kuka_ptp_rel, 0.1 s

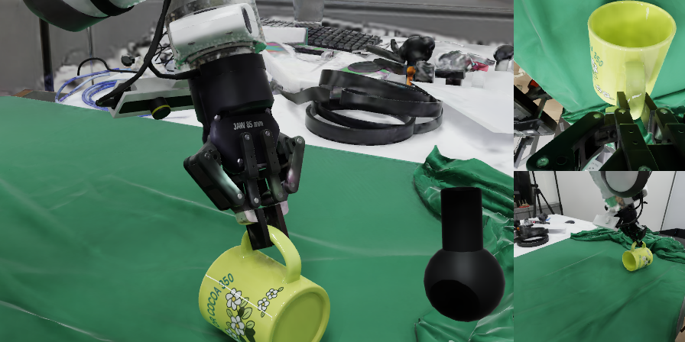R joints 34 23 -39 -134 -17 134 119, 427 -138 115, -30 -41 -86, 91 -38 -14, 18. Camera -152 -398 459, 83 39 -40, 42 -91 0

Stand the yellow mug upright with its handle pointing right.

PTP_REL {A1 -0.73, A2 -1.72, A3 -0.09, A4 -0.64, A5 0.53, A6 0.26, A7 -1.86}
GRIP(0.0)
